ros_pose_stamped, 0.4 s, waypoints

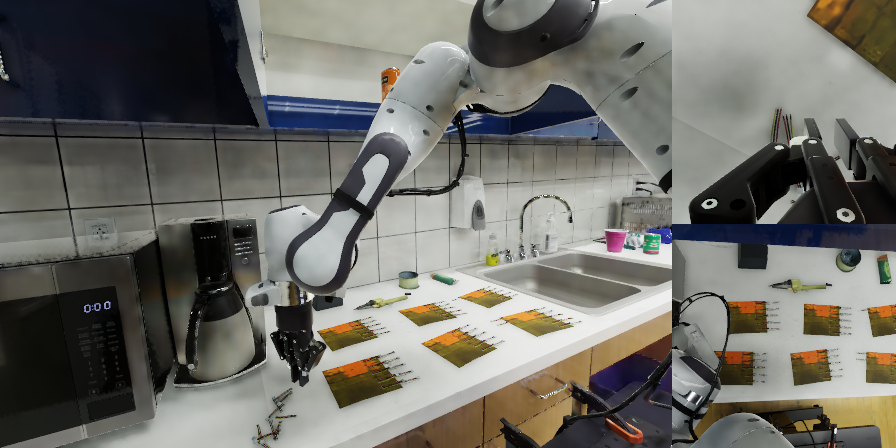R 455 369 47, -1 -1 -100, -86 -51 2, 18. Camera -46 487 424, 91 -39 -13, -40 -91 -5
pose: {position: {x: 0.4551, y: 0.3686, z: 0.0467}, orientation: {x: 0.869, y: -0.494, z: -0.003, w: 0.007}}
gripper: {position: 0.0178}

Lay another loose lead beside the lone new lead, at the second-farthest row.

pose: {position: {x: 0.4542, y: 0.4003, z: 0.0471}, orientation: {x: 0.891, y: -0.453, z: 0.001, w: -0.001}}
gripper: {position: 0.0170}
